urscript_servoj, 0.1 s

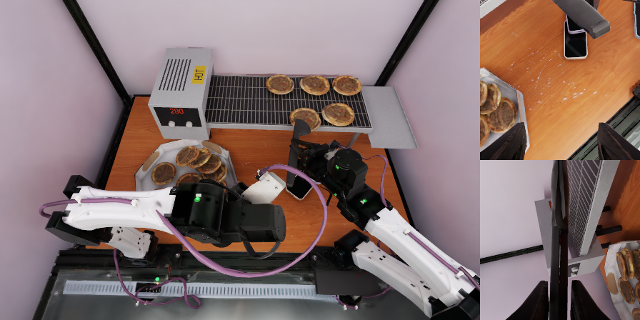R joints 33 41 29 2 0 99, 263 -136 268, 82 54 -18, -24 4 -97, 14. L joints -94 88 97 -75 -36 -42, 74 -29 304, 57 -37 -73, -65 -75 -12, 50. Camera -147 1 851, 52 2 -85, 2 -100 -2
servoj([0.5789, 0.7222, 0.5072, 0.0340, -0.0049, 1.7244]) # right
rq_move(214) # right
servoj([-1.6385, 1.5287, 1.6919, -1.3103, -0.6292, -0.7383]) # left
rq_move(112) # left

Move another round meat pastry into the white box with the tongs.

servoj([0.8274, 0.6842, 0.3825, 0.2424, 0.4328, 1.6882]) # right
rq_move(255) # right
servoj([-1.6411, 1.5892, 1.7481, -1.2764, -0.7122, -0.8862]) # left
